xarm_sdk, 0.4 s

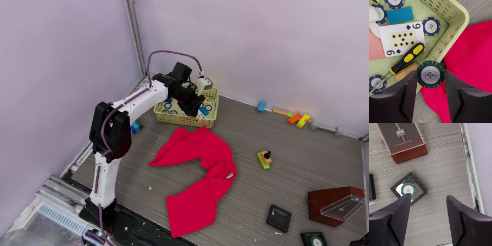R 207 -441 174, 73 -19 -66, -22 -97 4, 50. L 505 171 124, 46 -45 -77, -63 -77 8, 38. Camera -12 -10 803, 53 23 -82, 40 -92 0
right.set_servo_cartesian([207.0, -441.4, 174.2, 176.9, -48.9, -10.5])
right.set_gripper_position(478)
left.set_servo_cartesian([505.1, 170.8, 124.3, 174.4, -39.6, -35.4])
left.set_gripper_position(368)

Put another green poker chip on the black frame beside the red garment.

right.set_servo_cartesian([210.9, -445.0, 167.6, 179.0, -49.5, -12.9])
left.set_servo_cartesian([484.6, 126.7, 145.8, 179.6, -43.0, -40.2])
left.set_gripper_position(304)
